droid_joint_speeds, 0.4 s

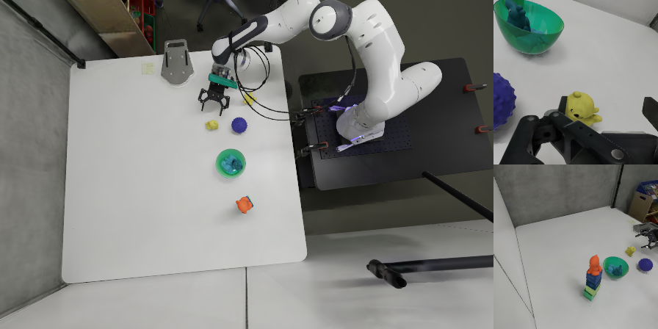R joints -64 75 43 -83 24 126 34, 668 -155 116, 38 82 -43, 91 -24 35, 88. Camera 543 276 1131, -2 -15 -99, -99 12 0

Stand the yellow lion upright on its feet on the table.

[0.00, 0.00, 0.00, 0.00, 0.00, 0.00, 0.00, 0.00]
